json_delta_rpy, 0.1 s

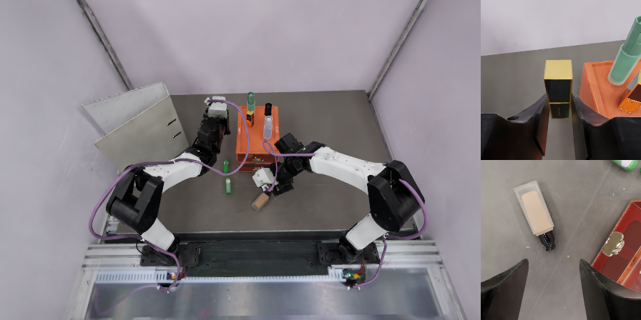R 232 -59 82, -10 57 -82, 88 44 20, 57. L 452 120 220, 99 -12 -11, -12 -99 -2, 22. Camera -155 30 924, 51 3 -86, -1 -100 -4

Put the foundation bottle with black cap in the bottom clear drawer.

{"right": {"position": {"x": 0.0, "y": 1.4, "z": -3.7}, "rotation": {"roll": -1.0, "pitch": 0.2, "yaw": 2.1}, "grip": 0.68}, "left": {"position": {"x": -0.1, "y": -0.1, "z": -0.5}, "grip": 0.00}}
